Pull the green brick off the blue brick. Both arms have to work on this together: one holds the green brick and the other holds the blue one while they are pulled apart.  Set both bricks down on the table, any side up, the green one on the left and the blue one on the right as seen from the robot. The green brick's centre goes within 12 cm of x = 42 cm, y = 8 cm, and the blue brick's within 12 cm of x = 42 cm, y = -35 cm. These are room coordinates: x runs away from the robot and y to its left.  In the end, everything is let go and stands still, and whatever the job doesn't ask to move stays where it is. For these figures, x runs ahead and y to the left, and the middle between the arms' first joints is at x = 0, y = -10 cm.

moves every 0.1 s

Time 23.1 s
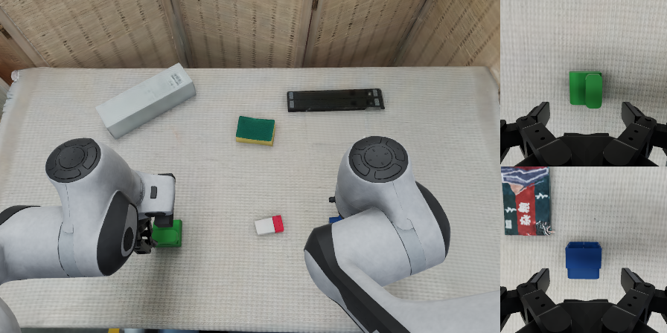C568 R547680290515599501503500400085e553547197 L442682292504600501502501400085e435547199

R502498502
R501500502
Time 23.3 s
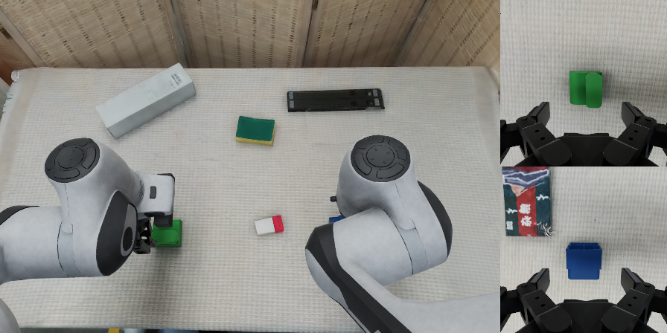C568 R547679291515599501503500400085e553547197 L442682292504600501502501400085e435547199

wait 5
L501500502
L501499502
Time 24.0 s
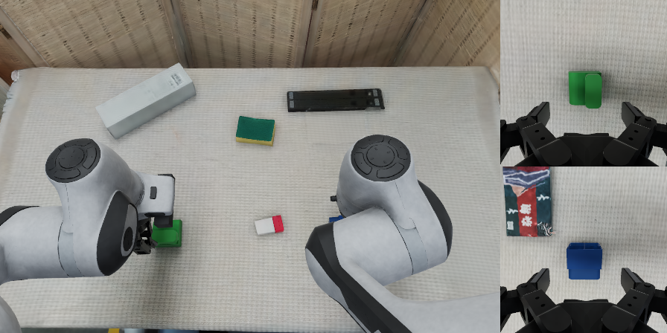C568 R547679291515599501503500400085e553547197 L442682292504600500502500400085e434547199

L501499502
L501499502
L501499502
L500499502
hold
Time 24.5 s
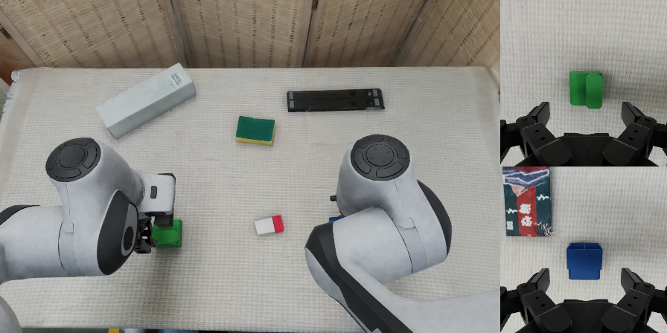C568 R547679291515599501503500400085e553547197 L442682292504600501502501400085e434547199

hold
hold
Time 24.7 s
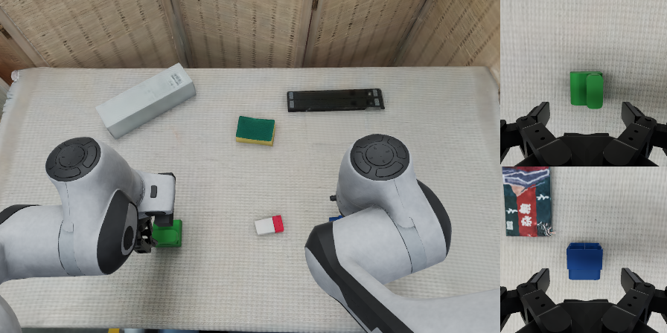C568 R547680291515599501503500400085e553547198 L442682293504600501502501400085e434547199

hold
hold
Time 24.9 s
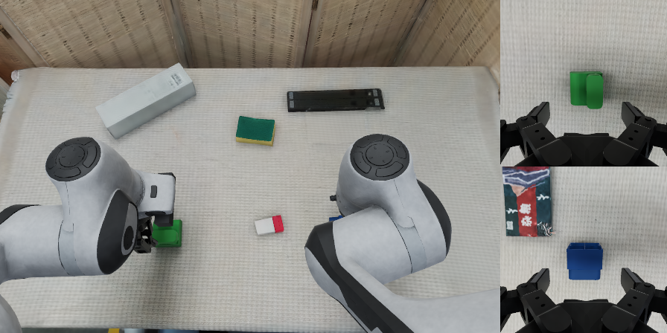C568 R547680291515599501503500400085e553547198 L442682293504600501502501400085e434547199

hold
hold
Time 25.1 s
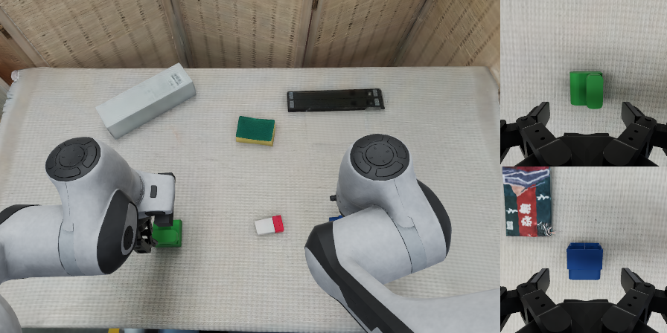C568 R547680291515599501503500400085e553547198 L442682293504600501502500400085e434547199

hold
hold
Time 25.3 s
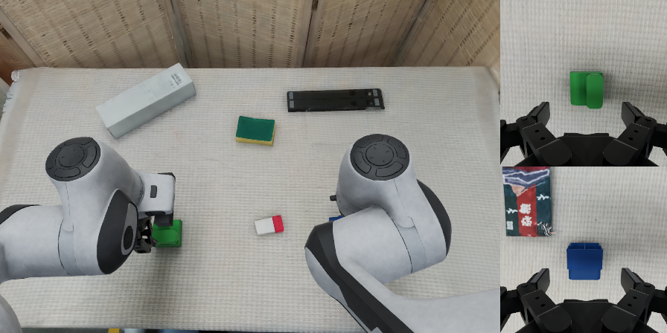C568 R547680291515599501503500400085e553547198 L442682293504600501502500400085e434547199

hold
hold
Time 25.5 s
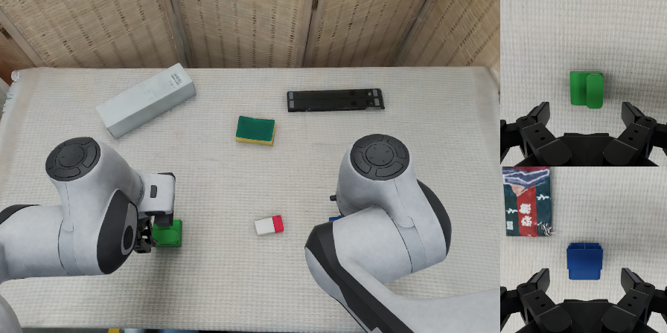C568 R547680291515599501503500400085e553547198 L442682293504600501502500400085e434547199

hold
hold
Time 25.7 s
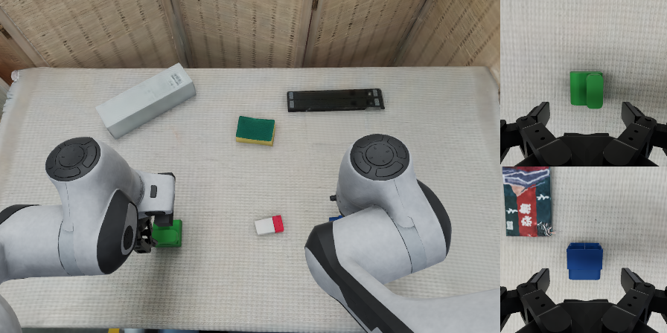C568 R547680291515599501503500400085e553547198 L442682293504600501502500400085e434547199

done
